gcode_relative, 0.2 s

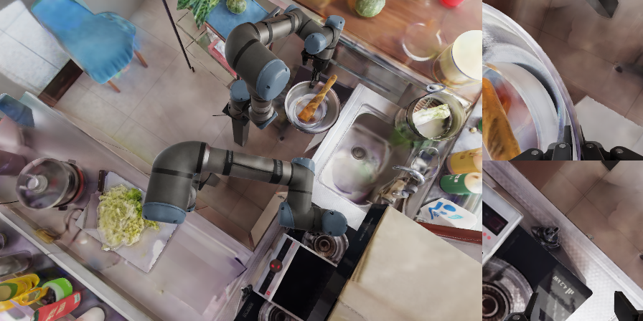R 551 -113 912, 0 0 -100, -70 71 0, 72. L 267 482 801, 20 -38 -90, -38 82 -43, 6. Camera 281 -199 1888, -9 13 -99, 83 56 0

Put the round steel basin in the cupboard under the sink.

T1 G91 G1 X0.0 Y0.0 Z0.0 A0.0 B0.0 C0.0 S72.4
T2 G91 G1 X-15.9 Y11.4 Z-58.4 A0.3 B0.0 C0.4 S0.0
